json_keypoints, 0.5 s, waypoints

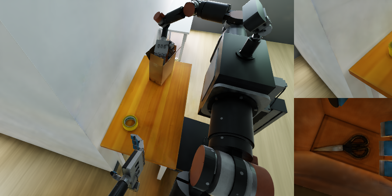R 398 -384 155, -6 -32 -95, -43 -85 31, 63, tips -100 -56 142, -117 -137 144, -87 -149 140, -60 -166 137. L 390 473 164, 94 -1 -34, -1 -100 2, 144, tips -104 36 147, -157 205 127, -127 221 127, -94 233 128. Camera 194 601 942, 22 -57 -79, -93 -36 0
{"right": {"points": [404.2, -346.2, 268.8, 415.5, -348.9, 142.3, 379.6, -419.3, 167.9], "thumb": [-99.8, -55.8, 141.8], "index": [-116.8, -136.9, 144.0], "middle": [-87.2, -149.5, 140.2], "ring": [-60.3, -166.0, 137.3]}, "left": {"points": [276.6, 474.9, 204.3, 388.9, 391.5, 165.1, 390.3, 555.3, 162.6], "thumb": [-104.4, 35.5, 147.2], "index": [-157.1, 204.9, 127.1], "middle": [-126.5, 221.0, 126.6], "ring": [-93.8, 233.0, 127.5]}}

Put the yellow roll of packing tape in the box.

{"right": {"points": [406.3, -348.7, 307.6, 415.4, -349.1, 180.4, 378.2, -422.4, 207.3], "thumb": [-99.7, -55.9, 141.7], "index": [-117.0, -137.2, 144.1], "middle": [-86.7, -148.8, 140.0], "ring": [-59.9, -165.4, 137.1]}, "left": {"index": [-157.2, 205.0, 127.0], "middle": [-126.8, 221.5, 126.3], "ring": [-94.1, 233.6, 127.2]}}
